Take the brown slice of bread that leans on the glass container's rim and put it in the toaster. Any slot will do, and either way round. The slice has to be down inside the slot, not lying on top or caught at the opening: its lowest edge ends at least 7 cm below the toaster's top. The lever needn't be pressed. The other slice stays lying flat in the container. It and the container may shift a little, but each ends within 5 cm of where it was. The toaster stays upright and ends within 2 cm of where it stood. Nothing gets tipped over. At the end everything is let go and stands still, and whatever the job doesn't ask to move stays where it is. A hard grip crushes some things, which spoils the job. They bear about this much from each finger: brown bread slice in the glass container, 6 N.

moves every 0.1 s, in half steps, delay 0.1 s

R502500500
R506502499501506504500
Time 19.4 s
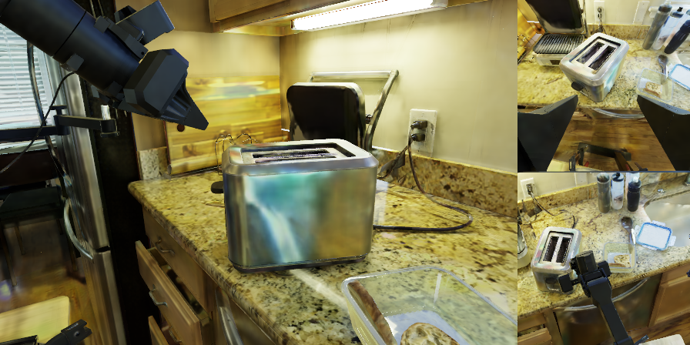C517 R479516358559565547561502421086

R513504497504512509500
R522506495507520512500
R528508496508524516500
R532510494508530518500
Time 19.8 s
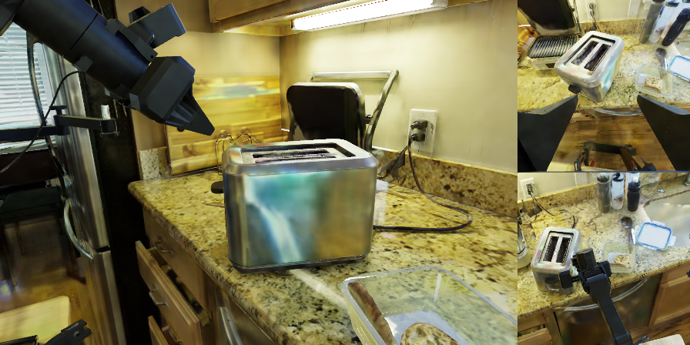C517 R483517357559568543552508415086

R537514493509536521500
R542520490511540523500
R546522491513544524500
R548522487513548522500
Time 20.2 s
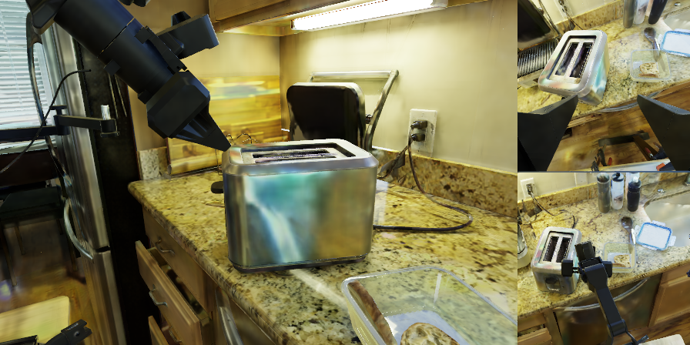C517 R490521356559574532527519406086

R551524486513552522500
R552530482513554522500
R552534480514556520500
R552536480512558517500
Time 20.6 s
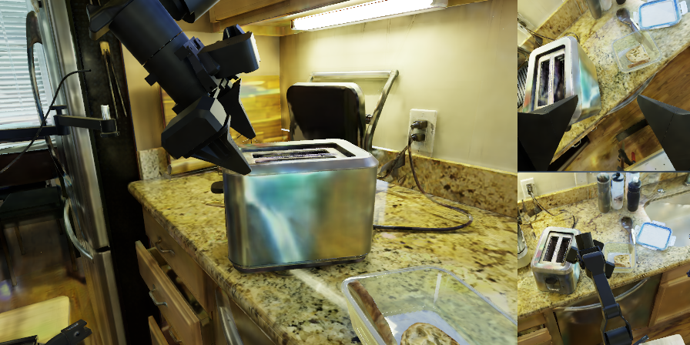C517 R501526353556581517488529405086

R551538477512560517500
R551538475511560515500
R547540475509558513500
R545542474508558510500
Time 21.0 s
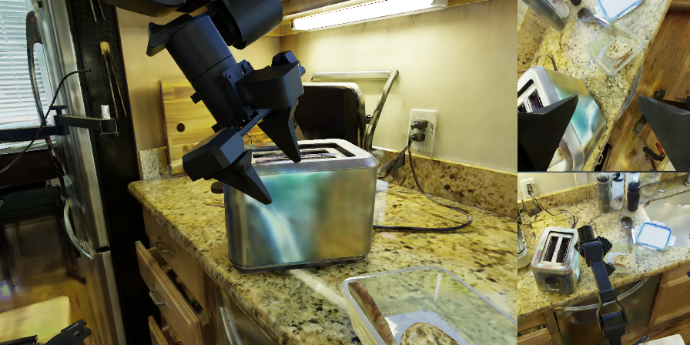C517 R511534348551586501448531421086

R542542473508556508500
R540540473507554504500
R535538474505550503500
R531538475503546503500
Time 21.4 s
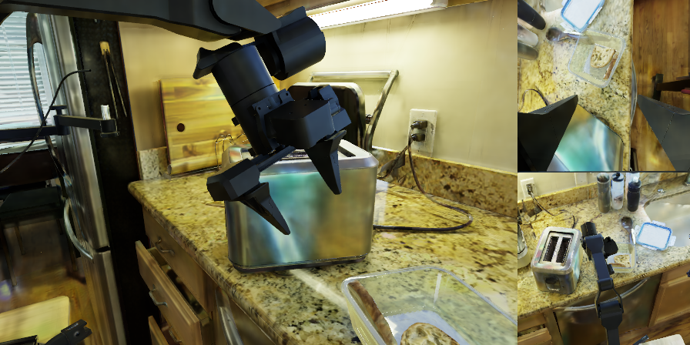C517 R519543343544589486421531448086

R525534475504542501500
R522530479502536499500
R519526482500530498500
R514522485500524500500
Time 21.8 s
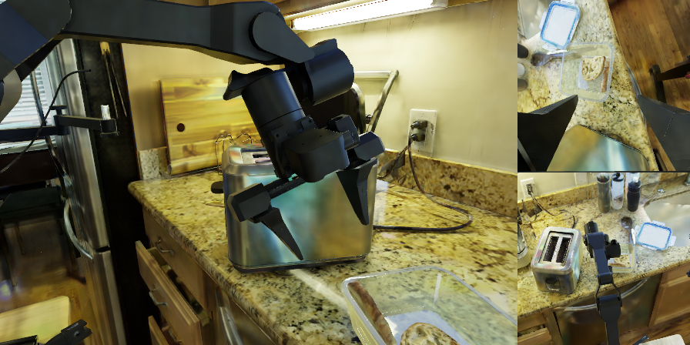C517 R525550338538589475409532474086

R509516490500518500500
R506508493500510500500
R503502497
hold
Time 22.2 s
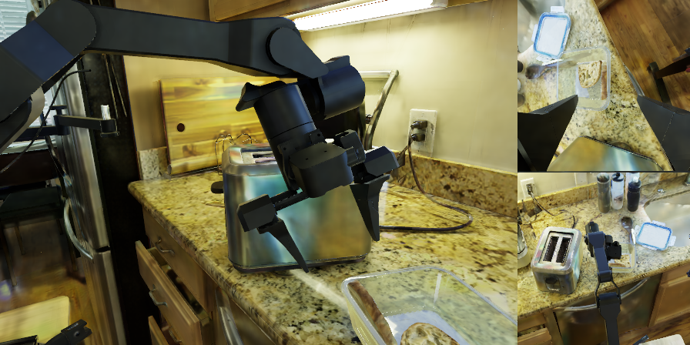C517 R526553336536589471407532482086

hold
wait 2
R506510499502502499460
R513518499502502499460
R515524497500502500460
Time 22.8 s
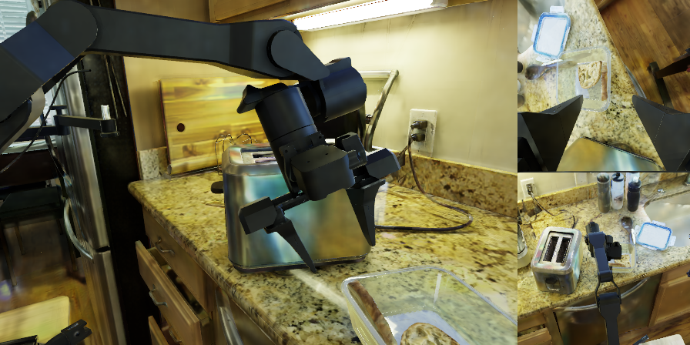C517 R527554336536589472407532482050

R515526497500502500475
R513526497
R514526495
R512526495
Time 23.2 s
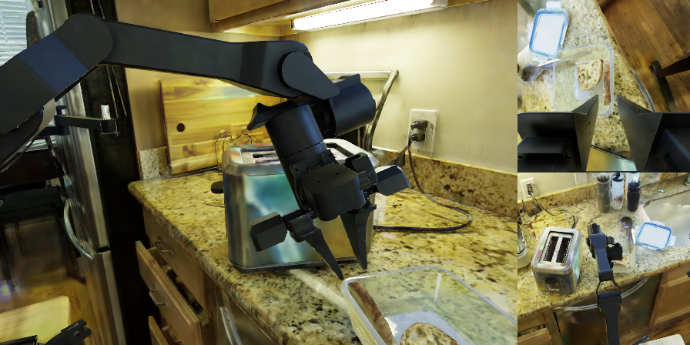C517 R529560335536589471407532484024

R511528497
R509524496
R507522496
R505514497500502500493
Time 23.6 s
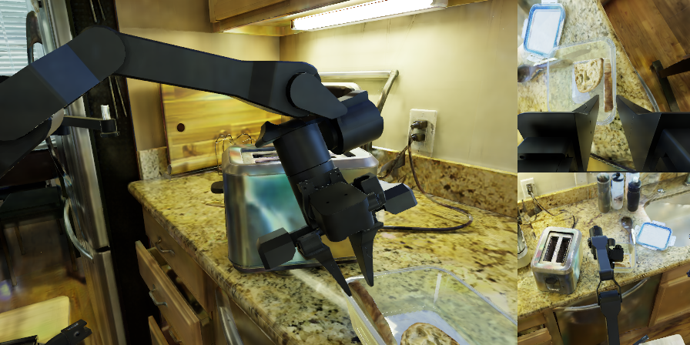C517 R531564334536589471407532484024

R504512499500502500493
R502506500500500500491
hold
hold
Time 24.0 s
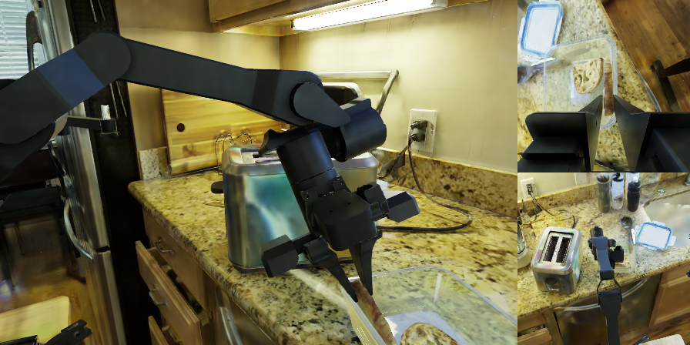C517 R532566334536589471407532484012

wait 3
R500496500
R498494500
R496484499
R494478499
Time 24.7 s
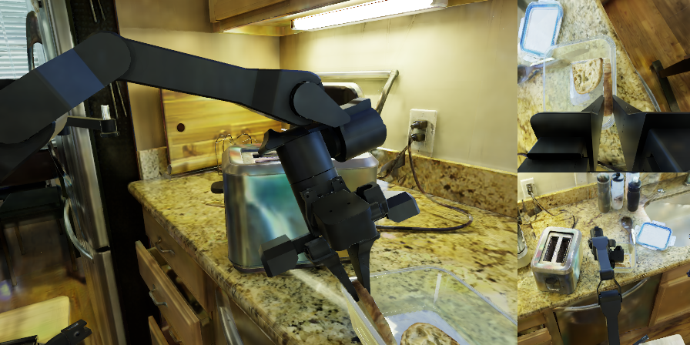C517 R531565334535589471407532484010

R492472498
R492474498
R492472498
R493472496
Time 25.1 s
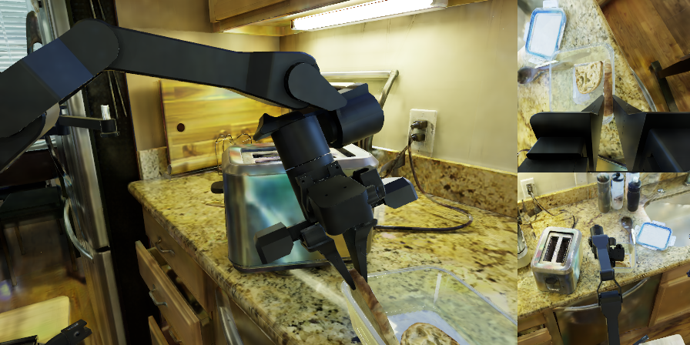C517 R530561333535589471407532484010

R492470498
R492470498
R490472498
R490472498
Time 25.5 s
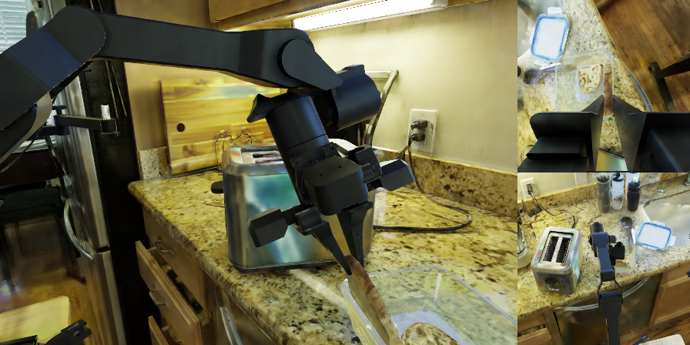C517 R528555333535589471407532484010

R490472498
R491472496
R494482499
R500494500
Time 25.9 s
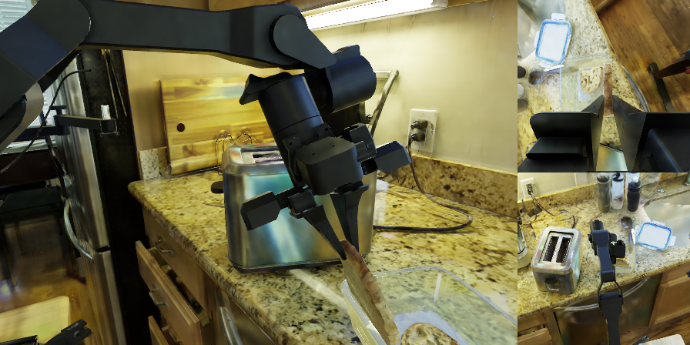C517 R527550332536589471407532484010

hold
hold
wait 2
R500498502
R500492510500492500500
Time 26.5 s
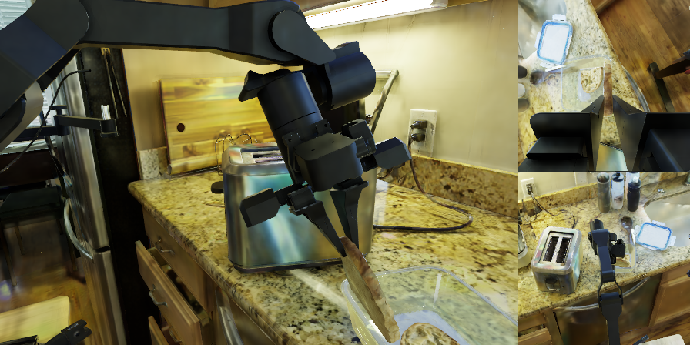C517 R527549332536589471407532484010

R500486518496482499500
R499476529492472498500
R497468536490464498500
R496460542488458497500
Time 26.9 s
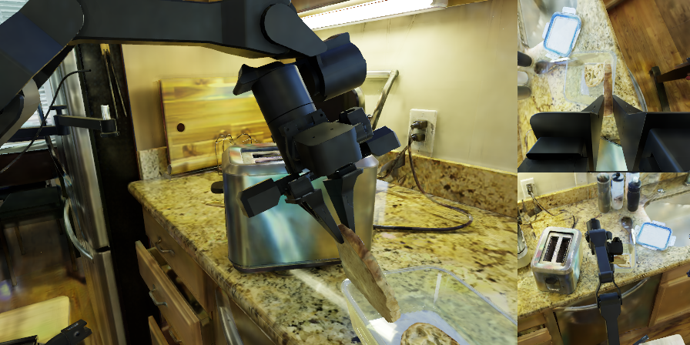C517 R527546337540588474410532470010

R494454548487452495500
R493448556485448494500
R490446559481446493500
R485442560480442491500
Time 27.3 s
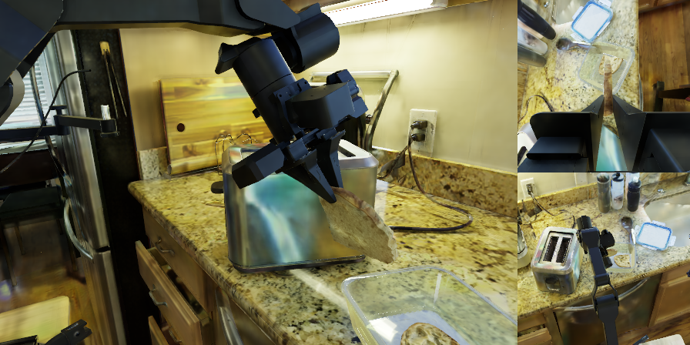C517 R525537347550585482427530439010

R481438559478442488500
R479438559478442488500
R478438558476442488500
R474438555475444486500
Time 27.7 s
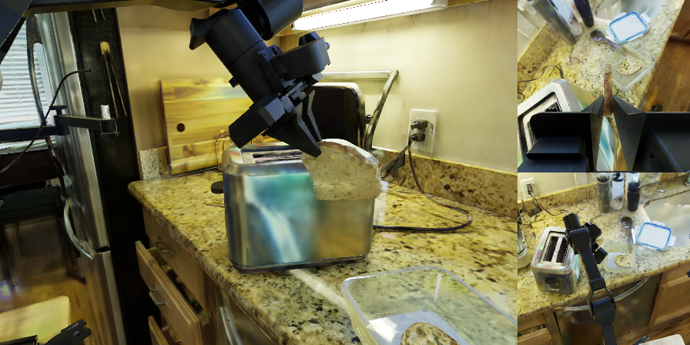C517 R522526359561579492460523411010

R473438553475448486500
R472442549477452486500
R472446540479458485500
R473454535481462485500
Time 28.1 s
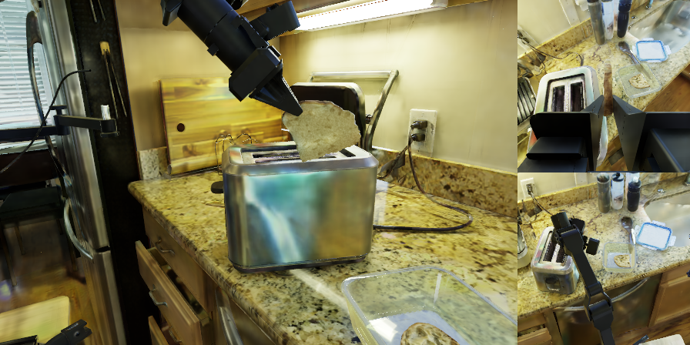C517 R516514370569573504496509400010

R476460531482468487500
R480468524484474490500
R485476519490480491500
R492486508493490494500
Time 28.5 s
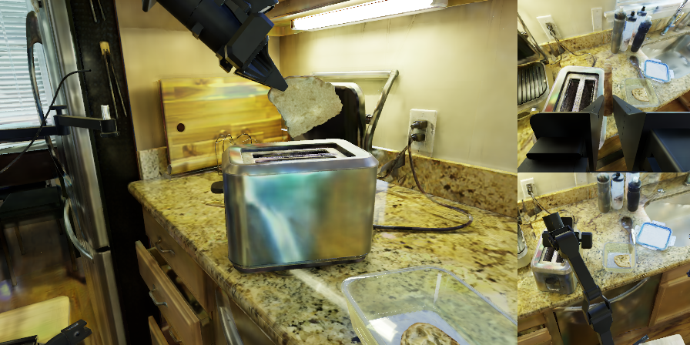C517 R511507376573568512518497402010

R497494503
hold
hold
hold
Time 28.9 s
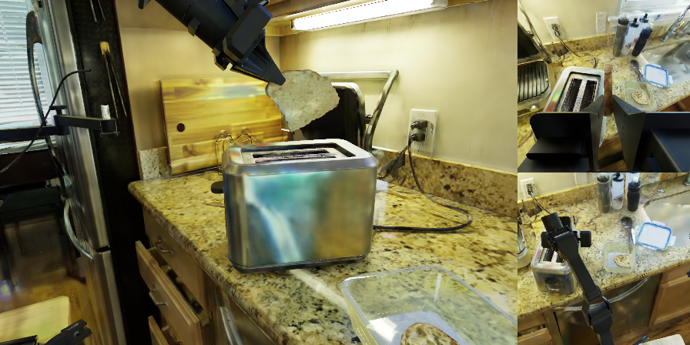C517 R511505376574567512521495402010

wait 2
R500504508504500501500
R499510520505502503500
R498518524507504504500
R499516522507504504500
R499516520507504504500
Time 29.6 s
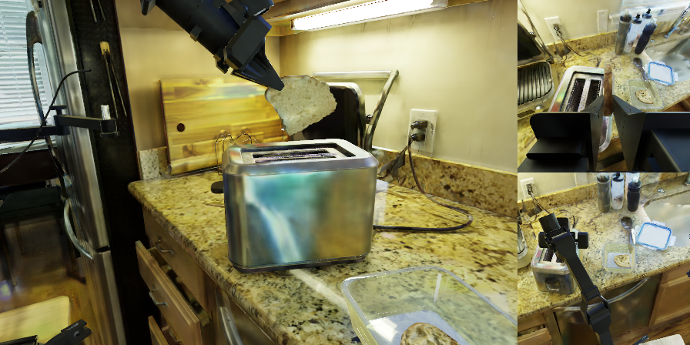C517 R510508380573567514519500402010

R501514523506504501500
R499516522506502501500
R499516522507502504500
R499520520505504503500
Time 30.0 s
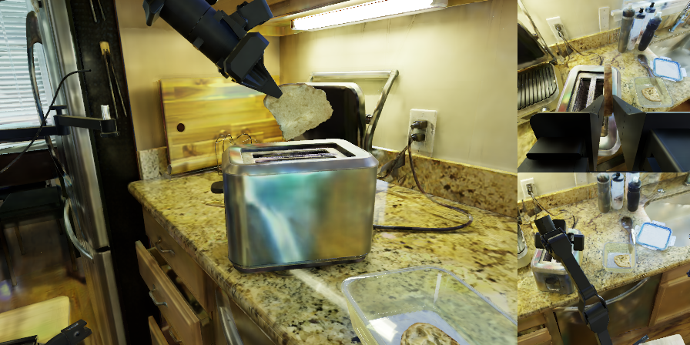C517 R510511384572568515517504402010

R499520520505504503500
R498522518503502505500
R498524516503502505500
R500526510501502504500
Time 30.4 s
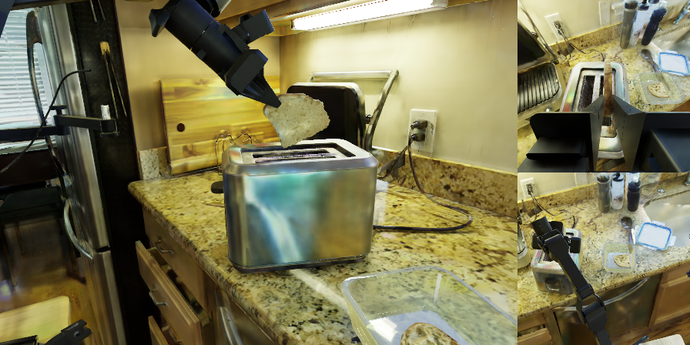C517 R510515388571569515515507401010

R501528506499502504500
R503530503497502505500
R501528504497502505500
R501528502
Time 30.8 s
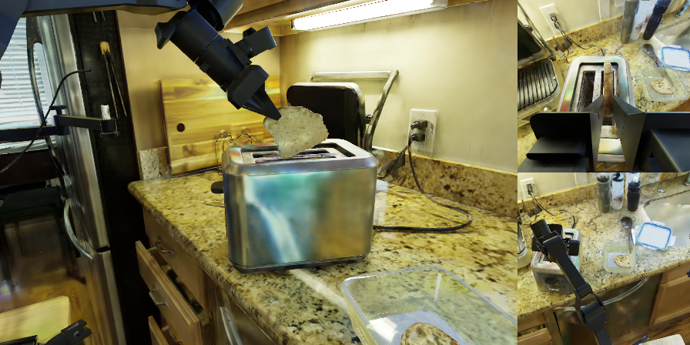C517 R510520389569571514513507401010

R500528502497502503500
R500528502497500505500
R500524502497500505500
R500518500
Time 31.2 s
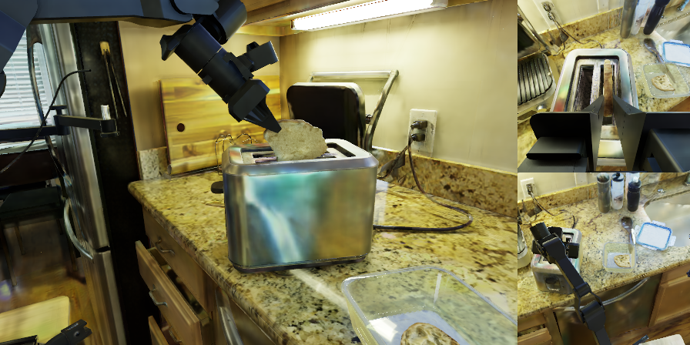C517 R510525389567573512512505401011

R500518500500502502500
R500520500497502503500
R500516502
R502514500
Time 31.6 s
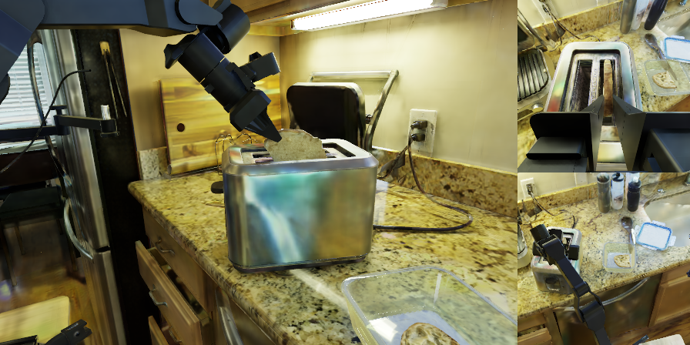C517 R510529390565575510511504401010

R502516500500502502500
R500514500
R498510501500500502500
R500512500497500503500
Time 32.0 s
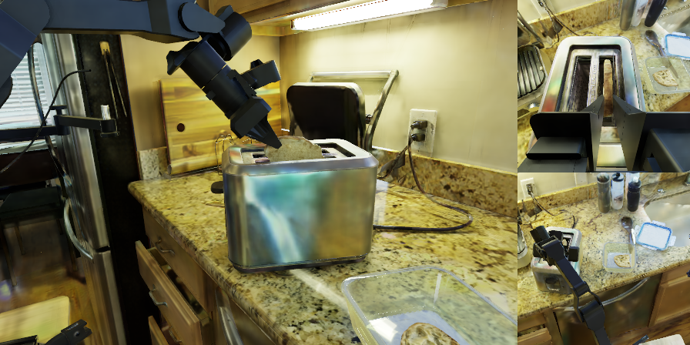C517 R510532390565576509511503401011

R500510500
R500510500
R500512500
R500510500500500502500
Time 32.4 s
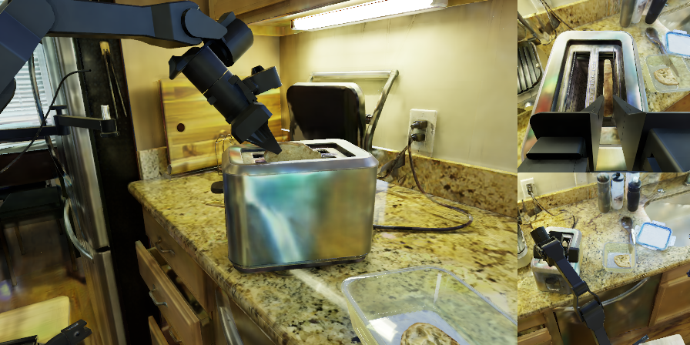C517 R510534390564577508511502401010

R498508500
R498506501
R498510501498500501500
R500510500
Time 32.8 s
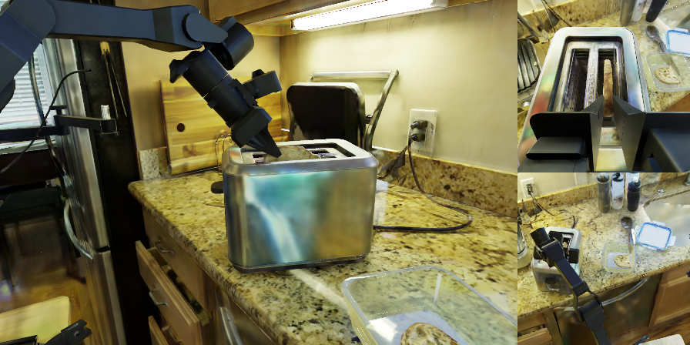C517 R510536390563577508510502401011

R500510500499502504500
R500510500
R498510500
R498508500
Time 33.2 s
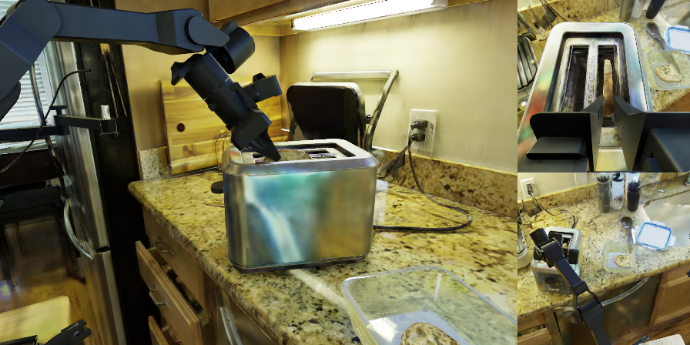C517 R510538390562578507509501400010

hold
hold
hold
hold
R500498500500500500507
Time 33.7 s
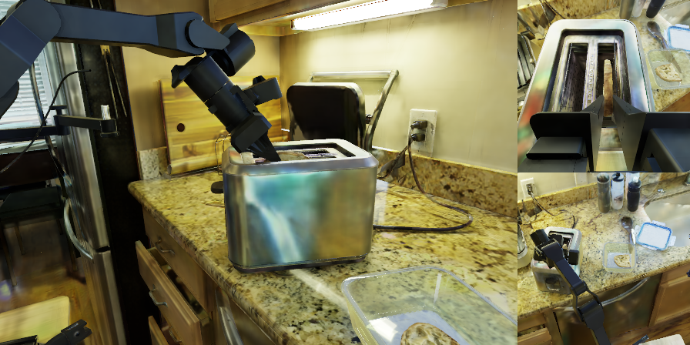C517 R510538390562578507509501400011

R500498500498500500507
R500494500
R500492500500498498500
R502486499
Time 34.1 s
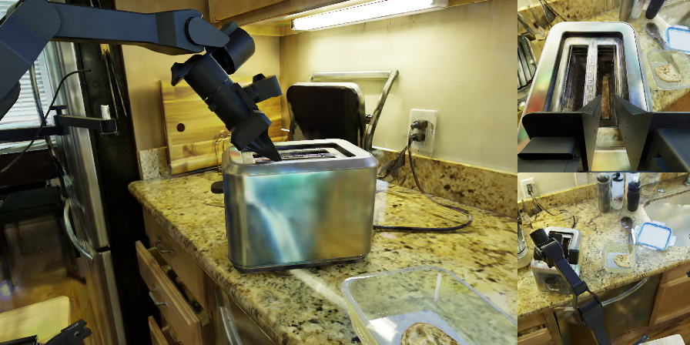C517 R510537390562578507509501400018

R502478500503498497500
R500472500
R500474498503500497500
R500474498503500495540
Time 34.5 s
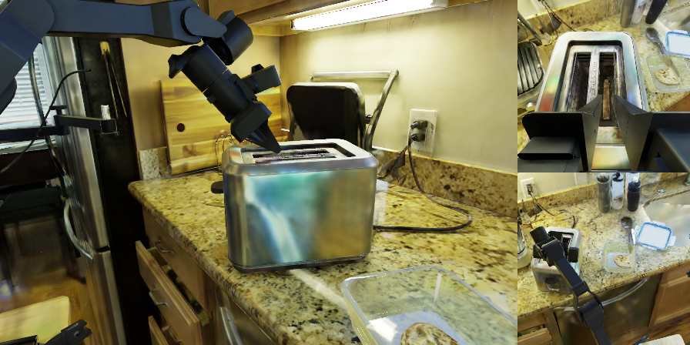C517 R510533390564577509511503401018

R502476499503498495540
R500474498503498497540
R500472498501498496534
R500472498503498497520
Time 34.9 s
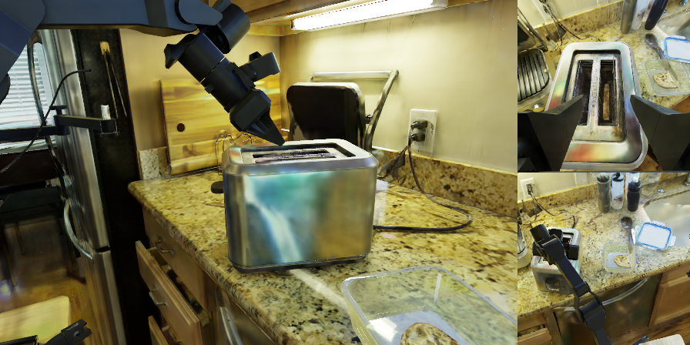C517 R510527390566574511512505401082

R500474498503498495505
R499474496
R499474498501500496500
R499472498501500494500
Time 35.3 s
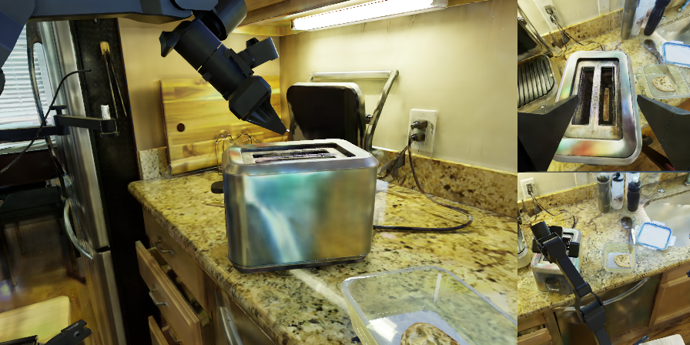C517 R510522389568572513513507401086

R501474496503500495500
R501484496
R500494498
hold
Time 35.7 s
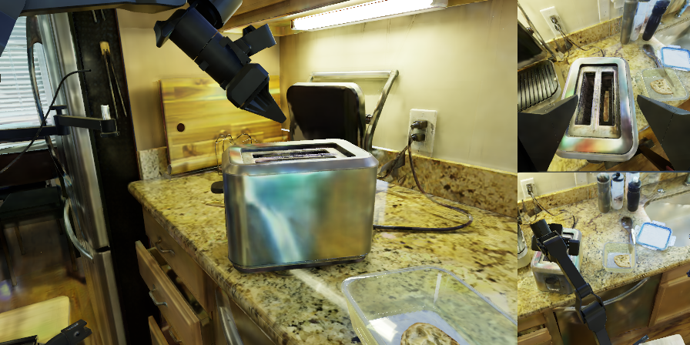C517 R510519389570570515513508401086

hold
hold
hold
hold
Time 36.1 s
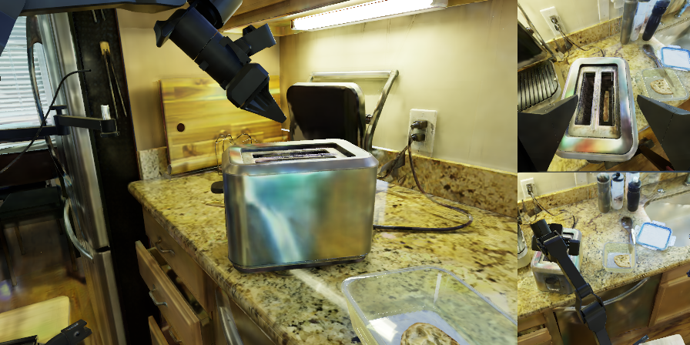C517 R510519389570570515513508401086

hold
hold
hold
hold
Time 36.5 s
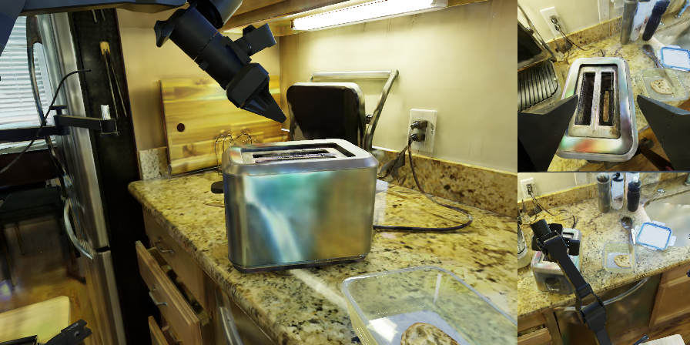C517 R510519389570570515513508401086

hold
hold
hold
hold
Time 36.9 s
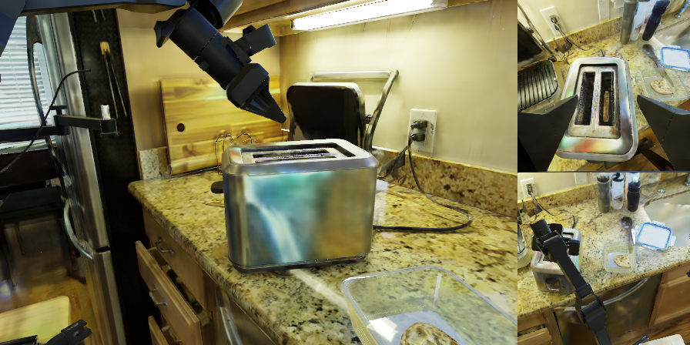C517 R510519389569570515513508401086

done
